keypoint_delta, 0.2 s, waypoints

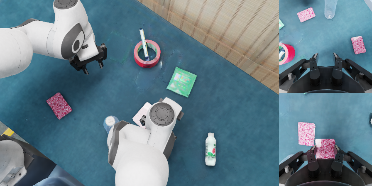R 63 1315 190, 0 100 -1, 82 -1 -57, 54. L -166 1264 419, 13 95 -28, -91 0 -42, 45. Camera 1374, 0 97 25, 100 0 0

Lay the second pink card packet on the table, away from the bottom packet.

R513498469530499479465501525 L548488518484508531485509528
